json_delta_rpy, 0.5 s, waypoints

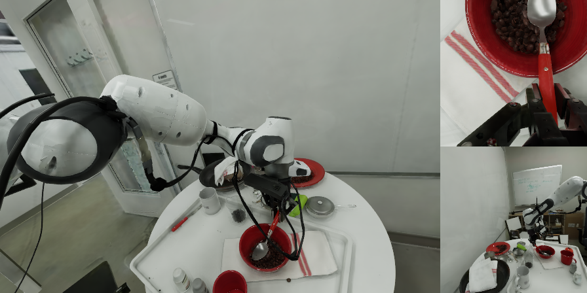R 673 -156 93, -20 2 -98, 8 100 0, 16. Camera 295 -426 597, 57 72 -39, 69 -68 -24

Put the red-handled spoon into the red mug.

{"arm": {"position": {"x": 2.6, "y": 0.2, "z": 81.9}, "rotation": {"roll": -0.4, "pitch": -4.8, "yaw": 0.4}, "grip": 0.00}}
